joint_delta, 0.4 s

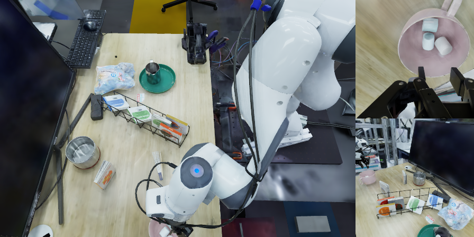R joints 39 12 7 -136 -6 165 0, 402 420 155, 19 19 -96, -76 65 -3, 41. Camera 367 506 972, 2 -50 -87, -100 -3 0

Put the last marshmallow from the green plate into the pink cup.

R479498520498522482469501
